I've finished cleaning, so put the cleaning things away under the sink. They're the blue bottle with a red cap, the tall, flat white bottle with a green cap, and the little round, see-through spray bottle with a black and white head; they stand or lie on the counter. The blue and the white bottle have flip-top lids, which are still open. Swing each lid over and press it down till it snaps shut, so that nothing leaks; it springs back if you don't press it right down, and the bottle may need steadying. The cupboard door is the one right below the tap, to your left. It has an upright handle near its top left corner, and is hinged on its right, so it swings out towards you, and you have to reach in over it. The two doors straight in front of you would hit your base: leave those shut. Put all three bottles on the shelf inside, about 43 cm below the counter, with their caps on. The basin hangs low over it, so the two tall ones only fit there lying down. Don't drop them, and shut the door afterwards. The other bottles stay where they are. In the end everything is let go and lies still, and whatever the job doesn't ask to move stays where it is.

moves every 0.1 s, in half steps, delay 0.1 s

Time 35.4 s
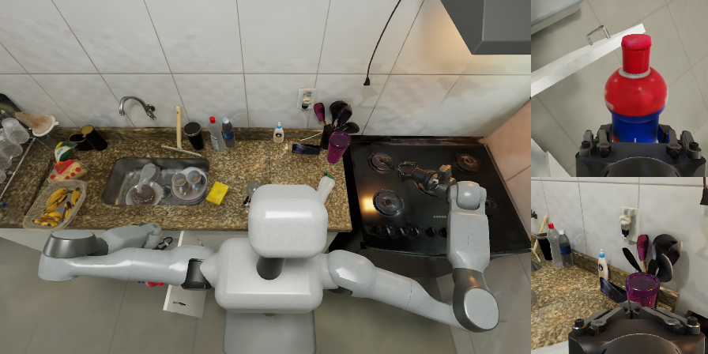C560 R618732404443542570578500563000e635705262 L359814305471588462454452425057e368671294

L495496493
L496496494
L496498494
L498498495
L498498495
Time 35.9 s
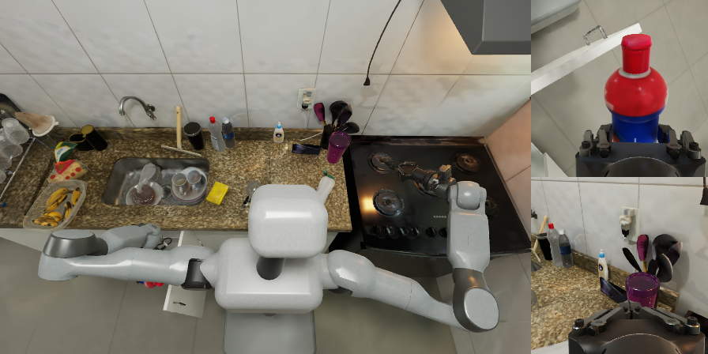C560 R618732404443542570578500563000e635705262 L358814305471587461454451426057e368671294

L497498496
hold
hold
hold
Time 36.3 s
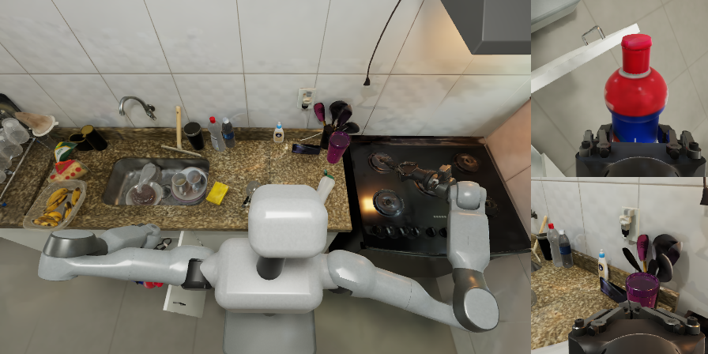C560 R618732404443542570578500563000e635705262 L358813304470587461454451426057e368672294

L495506506502500501490e497506501
L482524523508502502490e492518498
L463546549517506502490e484536497
L446566569523508502490e478552496
L430582588528510502490e473568496
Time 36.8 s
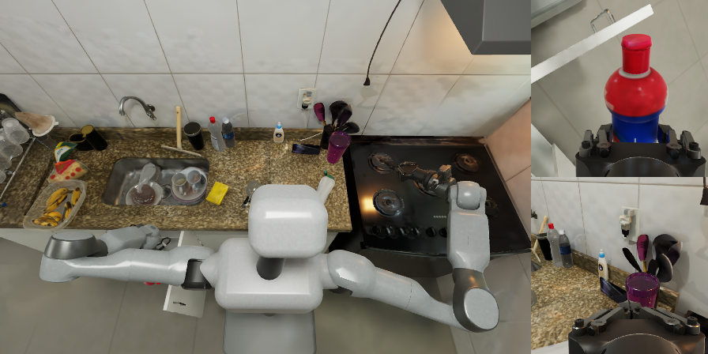C560 R618732404443542570578500563000e635705262 L353820311469590469452457424057e366677293

L422596600532516502490e472584498
L418604609534520503490e473596500
L423610612532524502490e478606505
L434614617532530502490e484616510
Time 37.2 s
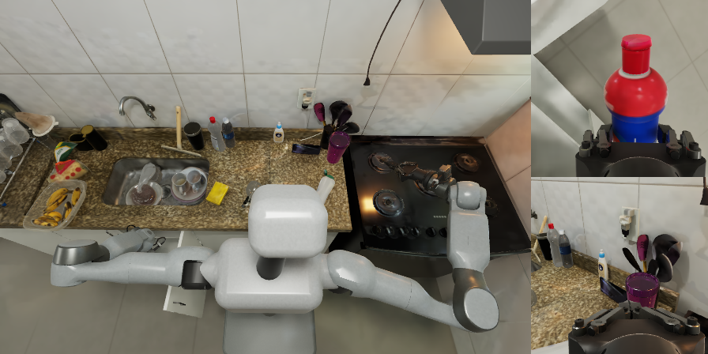C560 R618732404443542570578500563000e635705262 L339841333466594495441475423057e361694294

L450616616530536503490e492622516
L473618611526542502490e501624525
L499620606521546499490e511624532
L522616597516550499490e521622535
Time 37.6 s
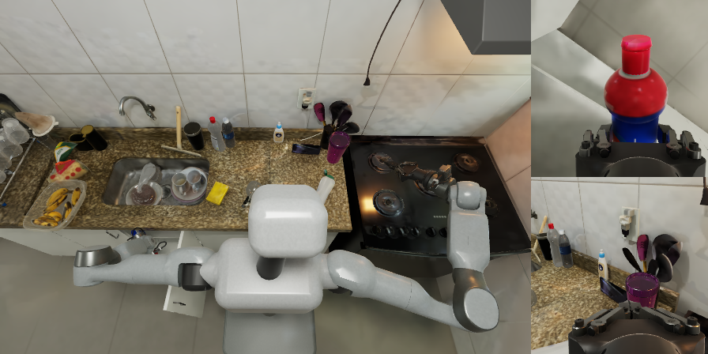C560 R618732404443542570578500563000e635705262 L333866357470592524420490441057e360719298

L544612588512552497490e530616539
L566604579509554495490e537606543
L577594566504554495490e542596545
L581586553502552496490e545584544
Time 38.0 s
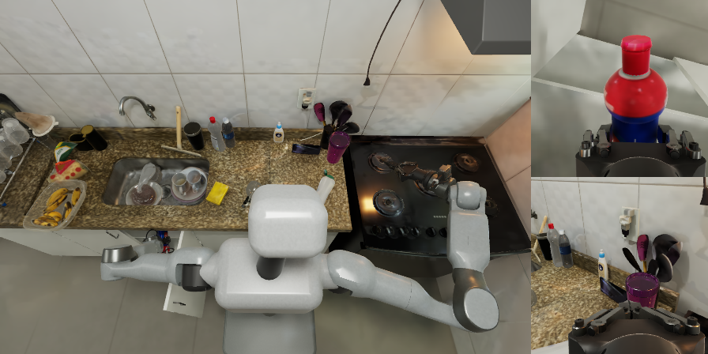C560 R618732404443542570578500563000e635705262 L347889374488591540403497477057e366742305

L579572543499548497490e546572542
L572560531497542496490e542558536
L559544524496534498490e536546531
L541530516498526499490e527532522
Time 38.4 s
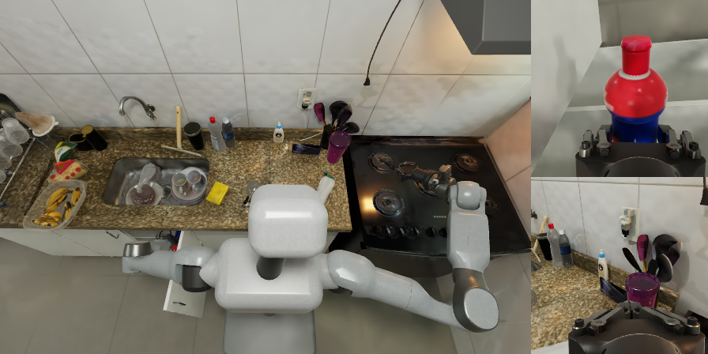C560 R618732404443542570578500563000e635705262 L364904380505592540401500511057e374756313

L525516512498514499490e517518515
L507506508e508508506
L503500508
L504498506
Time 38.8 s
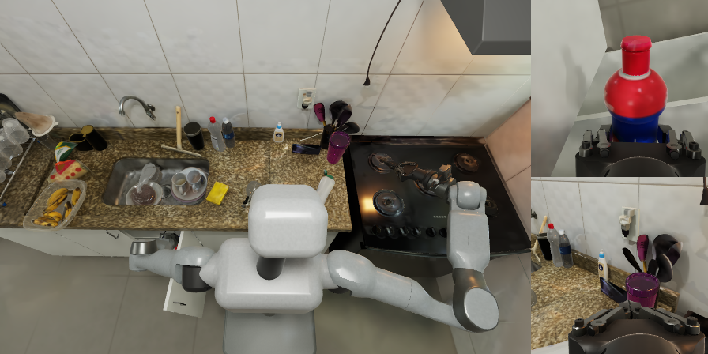C560 R618732404443542570578500563000e635705262 L368908382508592537402500520057e378760316

L506498505
L506498505
L506498505
L505500503
L505500503
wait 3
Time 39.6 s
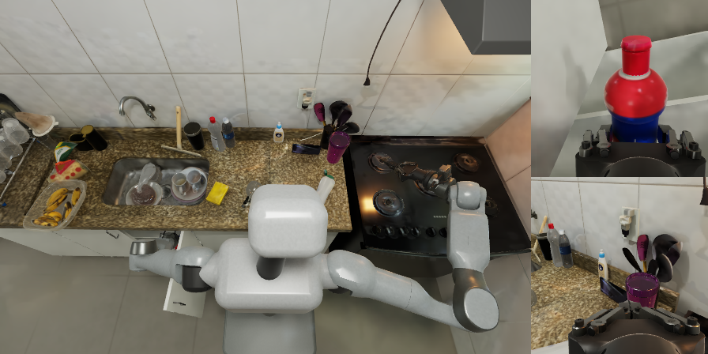C560 R618732404443542570578500563000e635705262 L368908382508592538402501520057e378760316

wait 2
L499508497e507506504
L500526496498498499490e523522518
L498540499e541536531
L493538514e550542538
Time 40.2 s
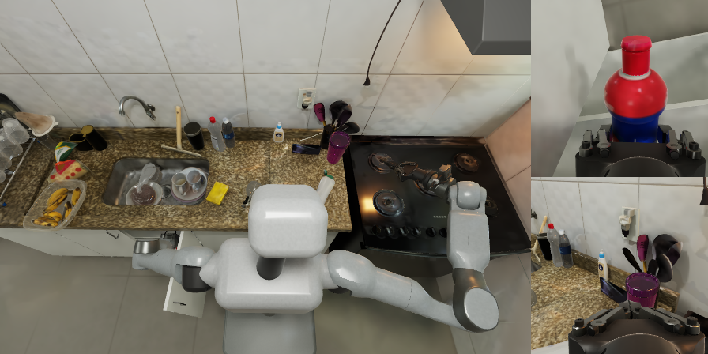C560 R618732404443542570578500563000e635705262 L370911382509592537402502519057e381763318

L485524531503502504490e550536538
L481510531503502504490e536524526
L482502514e514508511
L486498502
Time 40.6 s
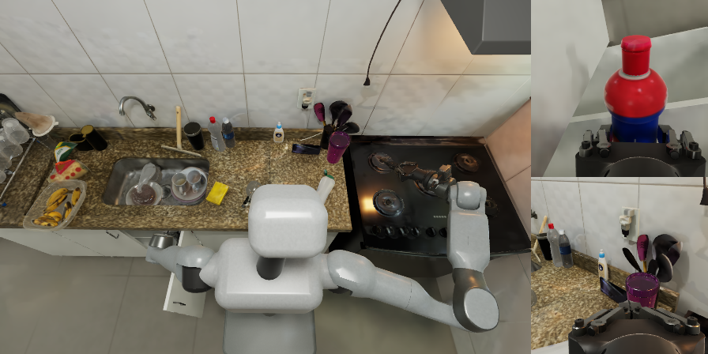C560 R618732404443542570578500563000e635705262 L370916387510592538402502520057e389769324

L492498498
L494498499
L494500499
L495500497
L495500497
